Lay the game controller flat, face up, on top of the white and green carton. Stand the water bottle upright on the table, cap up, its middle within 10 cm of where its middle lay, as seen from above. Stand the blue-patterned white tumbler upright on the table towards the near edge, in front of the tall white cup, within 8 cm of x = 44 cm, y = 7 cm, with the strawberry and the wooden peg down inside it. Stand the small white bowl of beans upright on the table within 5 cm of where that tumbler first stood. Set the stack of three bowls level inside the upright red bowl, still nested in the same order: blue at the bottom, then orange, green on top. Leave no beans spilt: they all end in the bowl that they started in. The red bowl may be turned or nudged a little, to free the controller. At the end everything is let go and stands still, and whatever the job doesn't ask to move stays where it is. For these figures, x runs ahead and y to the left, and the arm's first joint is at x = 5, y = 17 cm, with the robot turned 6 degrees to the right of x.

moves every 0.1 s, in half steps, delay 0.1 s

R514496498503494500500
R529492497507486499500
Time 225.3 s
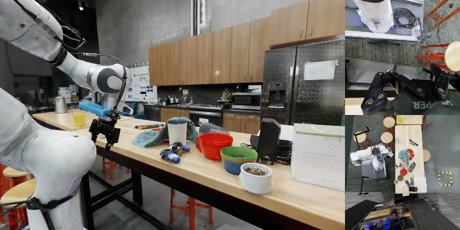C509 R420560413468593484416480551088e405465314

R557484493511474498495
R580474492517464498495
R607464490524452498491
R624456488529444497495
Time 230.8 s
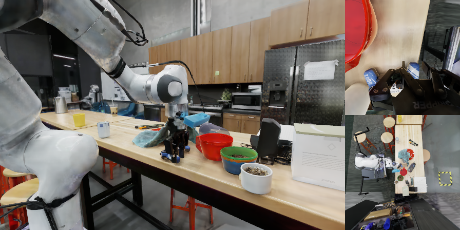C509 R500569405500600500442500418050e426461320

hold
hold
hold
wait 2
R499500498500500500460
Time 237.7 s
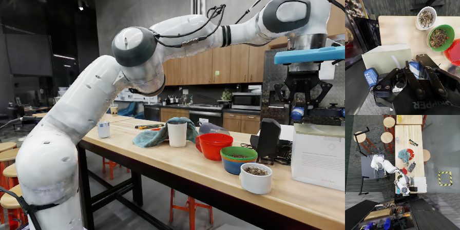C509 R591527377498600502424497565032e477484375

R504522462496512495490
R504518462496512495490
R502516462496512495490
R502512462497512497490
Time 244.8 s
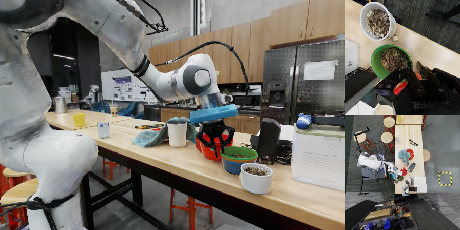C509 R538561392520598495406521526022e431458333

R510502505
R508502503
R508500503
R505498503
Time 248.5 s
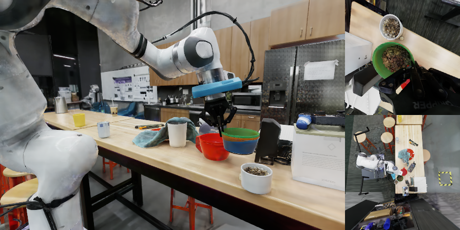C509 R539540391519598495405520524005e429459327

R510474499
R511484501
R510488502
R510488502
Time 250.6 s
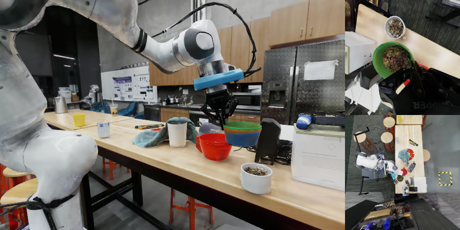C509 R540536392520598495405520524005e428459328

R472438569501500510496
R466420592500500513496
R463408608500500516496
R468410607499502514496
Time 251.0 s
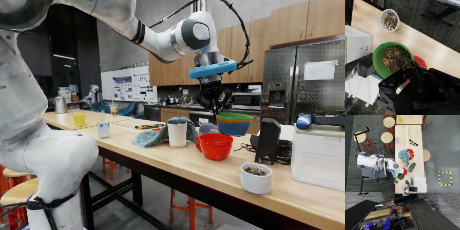C509 R534525403514599499404514523005e429458332

R472416600498502513496
R481448582496504511496
R486478567495506510496
R493530548495506507496
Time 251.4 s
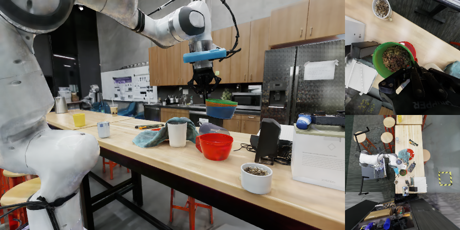C509 R529515418507600500403507522005e432457340

R497572534495506504496
R501612520497506503496
R505640515498506501496
R504644507500506500496
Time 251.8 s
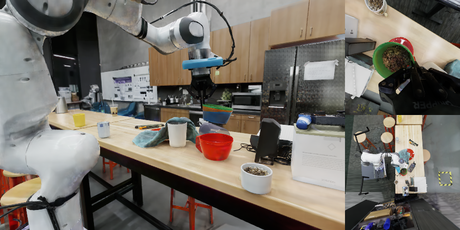C509 R528527422505600497402505521005e433456346

R503638503502506499496
R501612504503506497496
R500590503504506499496
R500566503504506499496
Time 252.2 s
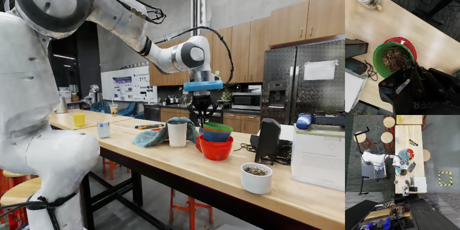C509 R528544422504600496403505522005e434456349

R503550503504506499496
R503536503503504497496
R504528505
R504520505
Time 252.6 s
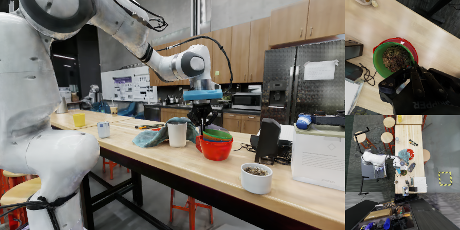C509 R528550422504600496403505523005e434457350

R504514505
R503512503
R503510503
R501508502503502497514
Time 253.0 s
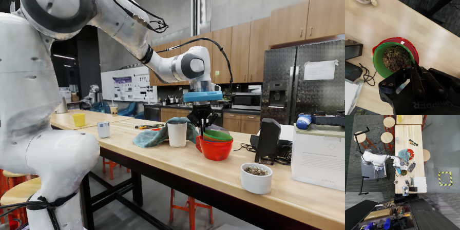C509 R528551422505600497403505523005e434457351

R501506502502502499505
R503502500502502499508
R502500499
R503500497500502500507
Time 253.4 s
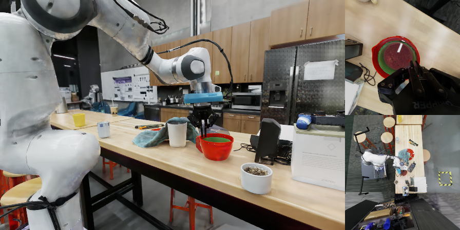C509 R529552422505600498403506523014e435457350

hold
hold
hold
hold
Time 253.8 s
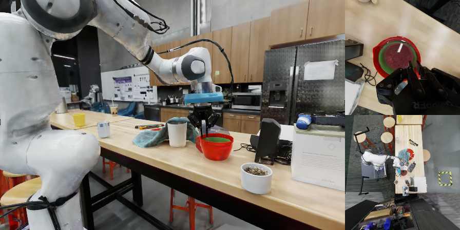C509 R529552422505600498403506524017e435457350

hold
R500484500
R499468498
R494438502
R487412503
R455398518
R425394530
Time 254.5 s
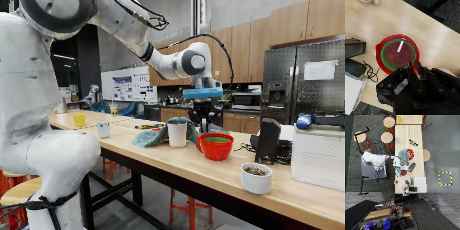C509 R529544424505600500403505525017e434457348

R388410548
R365426560496498501500
R350446568
R346462569
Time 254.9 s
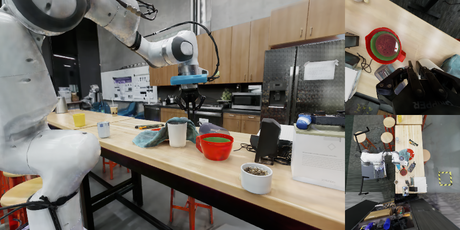C509 R511532436504600501403504524017e432456344

R346478566496500501508
R346488563496500501508
R346496563496500501515
R343498566497502503509
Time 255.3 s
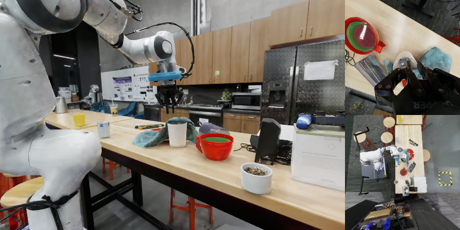C509 R489529449504600500403504524028e430456343

R342502567495502504516
R344504567495502504509
R350508571495500504515
R352514574494500502508
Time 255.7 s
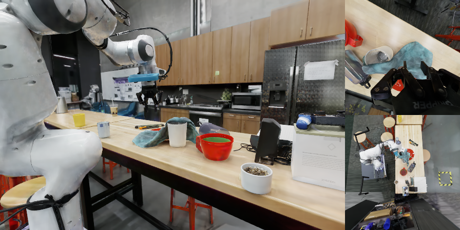C509 R464529461502600501403502524046e428456346

R355516582496502501514
R357516591497502500507
R359516597497502500512
R359518600497502500507
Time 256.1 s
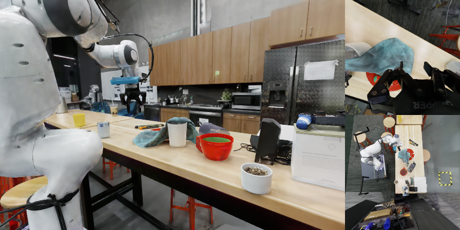C509 R441532472501600501403501524061e425456353

R360520601497502500512
R359522602497502500507
R357522604497502500511
R356524605497500500506
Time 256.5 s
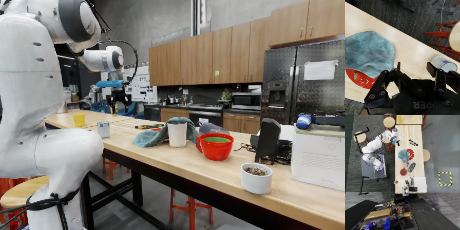C509 R418534485501600501403500524075e421457365

R365524600496500501509
R373524598
R396520584496502501506
R412518573
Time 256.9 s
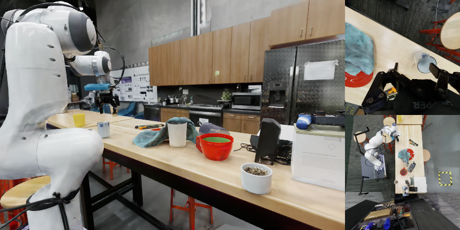C509 R398537498500600502403500524085e415460377

R436512555
R454508539
R474504522
R489502509493500501500
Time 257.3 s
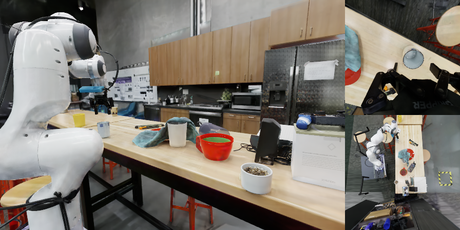C509 R389539505500600503403500524087e412463385

R496500501493500501500
R500500497493500501500
R500502494493500501500
R500502494493500501500
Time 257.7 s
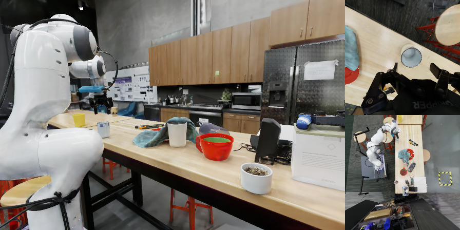C509 R389539506500600502403499524087e411464386

hold
hold
hold
hold
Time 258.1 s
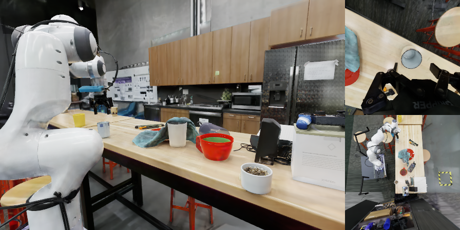C509 R389539505500600500403500525087e411464387

hold
hold
hold
hold
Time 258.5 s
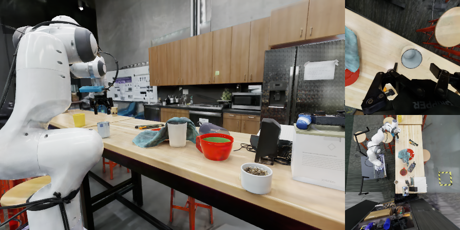C509 R389539506500600500403500525087e411465388

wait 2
R500518500
R498534501
R498566501
R497590505
R498596507
R498590507
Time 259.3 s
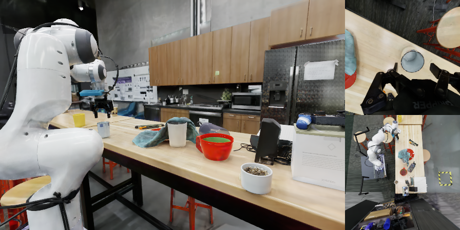C509 R389549506500600498403501525087e410466390

R498568504
R500550503
R498528501
R498514501
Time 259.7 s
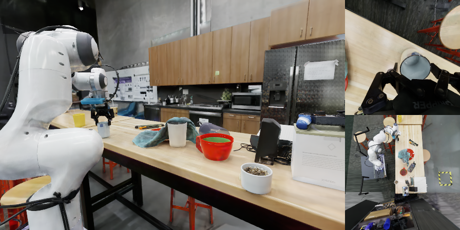C509 R388557506500600497403501525087e410467392

R500508503
R500506503
R500506503
R502506499
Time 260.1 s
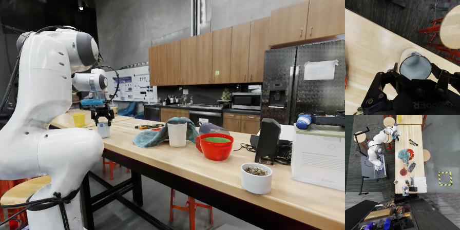C509 R388558507500600499403500525087e410467392

R502502496
R500498494
R500494494
R500494494
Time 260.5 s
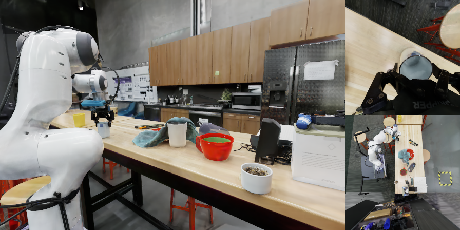C509 R388559507500600500403500524087e410467391

R502496496
hold
hold
hold
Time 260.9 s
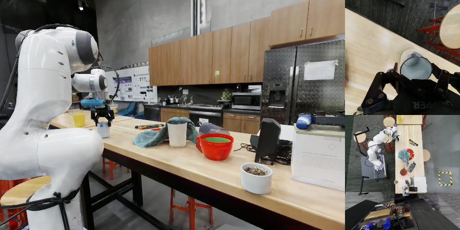C509 R388558506500600500403500524087e410466390

hold
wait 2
R500500503499500498460
R500500503499500498460
R500500503499500498460
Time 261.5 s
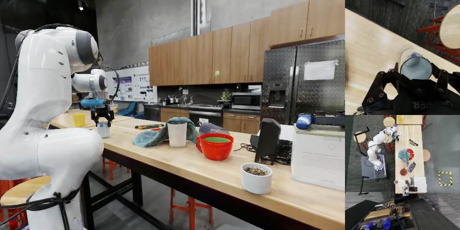C509 R388558506500600500403500524074e410466390

R500500503499500498460
R500500503499500498460
R500500503499500498460
hold
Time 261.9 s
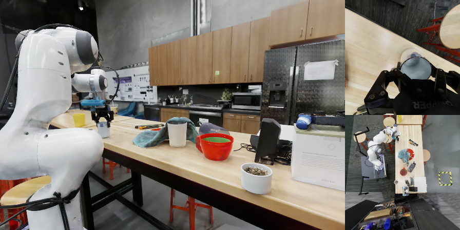C509 R388558506500600500403500524074e410466390

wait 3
R500482503
R500464503
R500436500
R500412500
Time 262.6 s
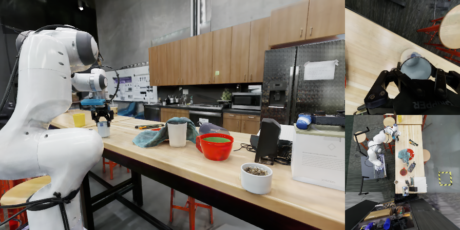C509 R388556506500600499403500524074e410466391

R502414499
R502422496
R503448492
R505468490
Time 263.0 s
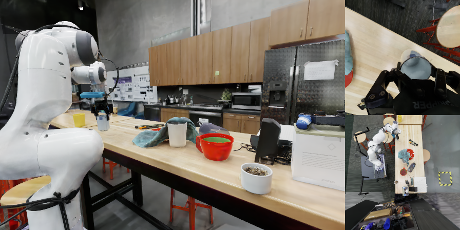C509 R388546507500600499403500524074e410466390

R505482490
R505488490
R505488490
R505488490
R505488490
R503488492
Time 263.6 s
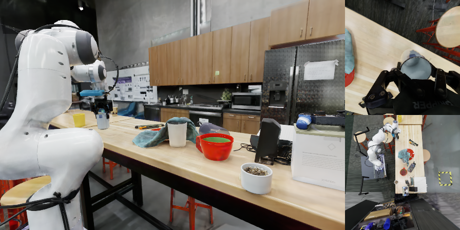C509 R388544507500600499403500524074e410466390

R505492493
R503498495
R502502496
R500506497
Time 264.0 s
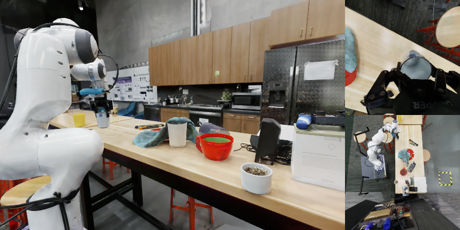C509 R388543507500600499403500524074e410465389

R500506497
R499504498
hold
hold
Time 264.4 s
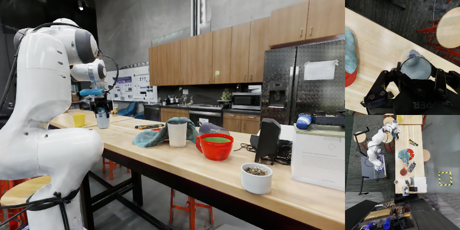C509 R388544506500600499403501524074e410465389

hold
hold
hold
hold
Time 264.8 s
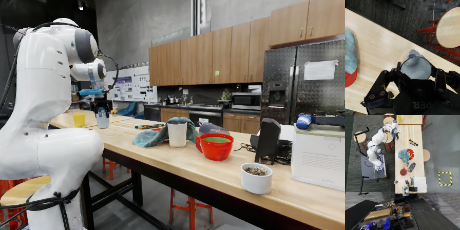C509 R388543506500600499403501524074e410465389

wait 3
R504488499
R510474494503502500490
R533460477500504500490
R553452457500508500490
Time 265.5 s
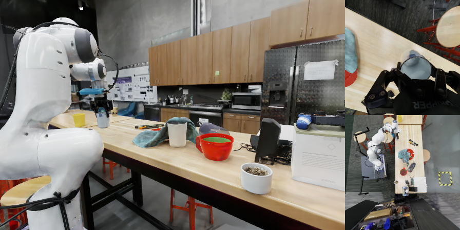C509 R389541506500600500403500525074e411464387

R584452428498510501490
R605456405496514501490
R625464385496516501490
R636472373496516501490
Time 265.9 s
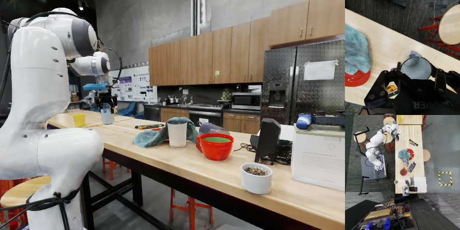C509 R403535498501600501405500532074e416460377

R637478367496516501490
R634482364497516503490
R632482366497514503490
R632482368497514503490
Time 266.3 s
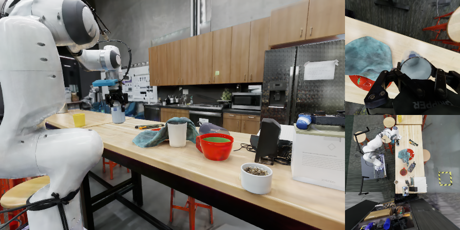C509 R425532481501600501409501542074e422456361

R632482371498512501490
R630480373498512501490
R629478374498512501490
R630476375498512501490
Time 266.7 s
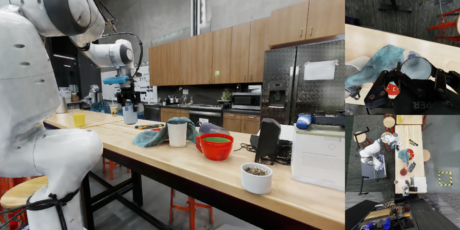C509 R446530464501600500414501551074e427456345

R632476377500512503490
R630478378500512503490e488512421
R625494382498512501490e482512433
R622508388498510501490
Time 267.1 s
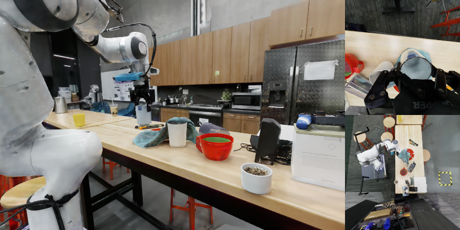C509 R466528447500600501419500558074e428457333

R601534406496508501490
R583554424497506503490
R559574449
R547588465502500499490
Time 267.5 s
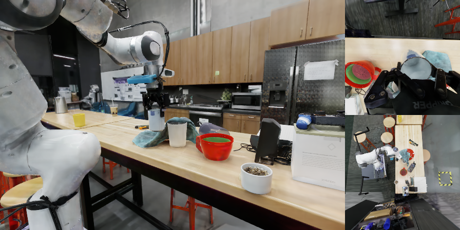C509 R480536434499600499423499563074e427459327

R533594480
R525594486
R519580494
R519564497
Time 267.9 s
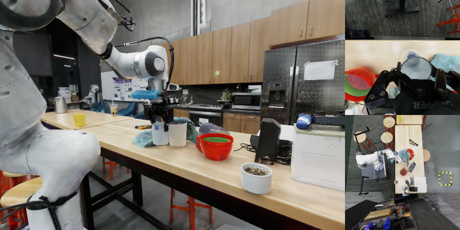C509 R482551431499600500423499564074e427459327

R520544502
R523530502
R523516502
R524510500
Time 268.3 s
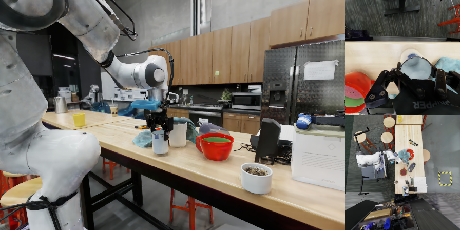C509 R481558431499600501423499564074e428459328

R524502500
R524500500
R524500500
R524500500
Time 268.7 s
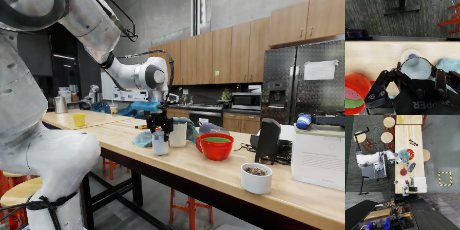C509 R482558431499600501423499564074e428458329

R521500500497498497515
R516500500496500498515
R510500499496500498515
R504498502497500500508
